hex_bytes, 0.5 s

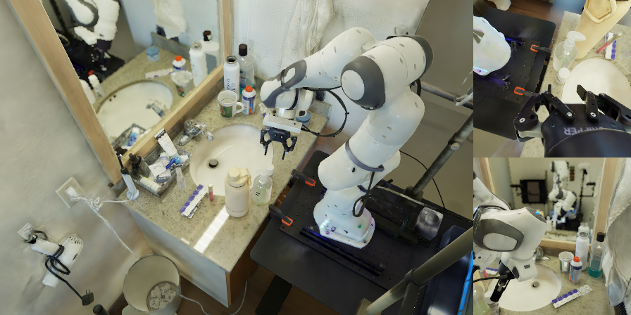R 151 1054 780, -15 87 -47, -95 0 30, 67. Camera 1193, 0 81 59, 100 0 0

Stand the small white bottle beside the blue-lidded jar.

8E982186680289D7F33CE
